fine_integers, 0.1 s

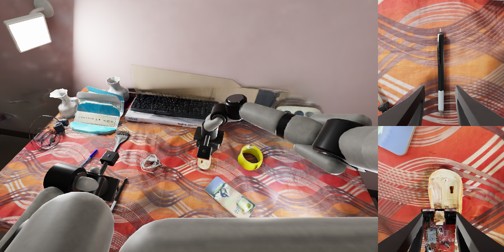R 503 -17 76, -8 0 -100, 27 96 -2, 35. L 349 316 66, 33 -7 -94, -23 -97 -1, 34. Base. Camera 66 58 673, 69 0 -72, 0 -100 0
50262,-1740,7560,-4177,-30368,187,3492,34901,31565,6628,30405,-3482,5377,3352,0,0,0

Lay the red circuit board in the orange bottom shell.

50219,-1664,6458,-3759,-30372,186,2764,34890,31560,6605,30394,-3485,5362,3451,0,0,2
